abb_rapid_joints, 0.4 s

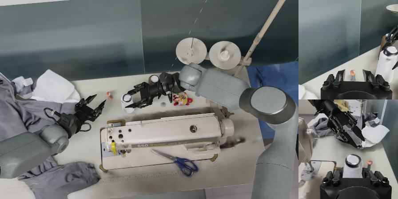R joints 22 66 -99 64 77 15 -42, 532 85 115, -5 83 -56, 100 6 0, 46. L joints 142 37 -60 -98 -90 -19 -7, 551 192 125, 68 -50 -54, -59 -81 0, 46. Camera 121 35 1316, 32 -3 -95, -10 -99 0
T_ROB_R: MoveAbsJ [22.3,66.3,-99.0,63.6,77.0,15.4,-41.8], vmax, fine, tool0;
T_ROB_R: g_MoveTo 46.2;
T_ROB_L: MoveAbsJ [141.9,37.5,-59.9,-97.6,-90.0,-18.7,-6.8], vmax, fine, tool0;
T_ROB_L: g_MoveTo 46.2;

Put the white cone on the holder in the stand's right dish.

T_ROB_R: MoveAbsJ [23.1,65.6,-98.9,64.1,77.2,15.2,-42.0], vmax, fine, tool0;
T_ROB_R: g_MoveTo 0.8;
T_ROB_L: g_MoveTo 46.4;
